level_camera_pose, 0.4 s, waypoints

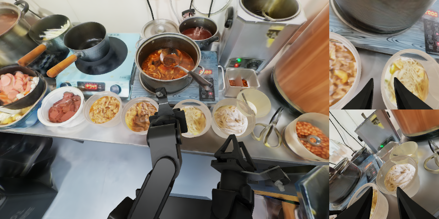R 184 398 88, 34 20 92, 72 57 -39, 37. L 5 443 193, 10 75 66, 98 -19 8, 31. Camera 552, -3 90 43, 100 4 0
R546600272534520592572557461037 L501611298510575566598481508031

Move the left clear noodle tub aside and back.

R545601272533521592572557461036 L503616298509575565598481508030
